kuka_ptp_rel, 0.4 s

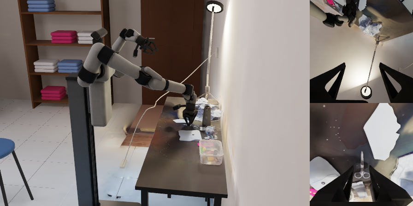R joints -58 -10 -60 -34 -44 -34 -68, 515 60 19, 0 -2 -100, 34 94 -2, 41. L joints 43 71 128 -141 28 -37 -88, 278 252 420, 81 1 -59, -31 86 -40, 89. Camera 494 -1752 807, -10 93 -34, 99 11 0

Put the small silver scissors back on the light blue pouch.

R: PTP_REL {A1 0.81, A2 -0.89, A3 1.34, A4 1.33, A5 -2.27, A6 -0.64, A7 0.64}
R: GRIP(31.6)
